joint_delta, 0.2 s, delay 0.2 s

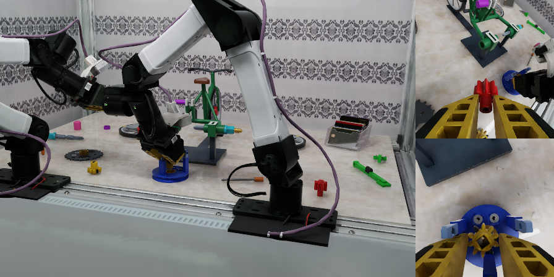R joints 79 111 74 -56 29 99, 148 5 46, 47 -15 -87, -34 -94 -1, 33. L joints -8 32 29 -41 37 7, 180 181 157, 50 -66 -57, -59 -73 33, 13. Camera -865 -412 398, 92 29 -27, 30 -95 1

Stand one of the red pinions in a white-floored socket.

R508482481520504454467 L500500500496497501487
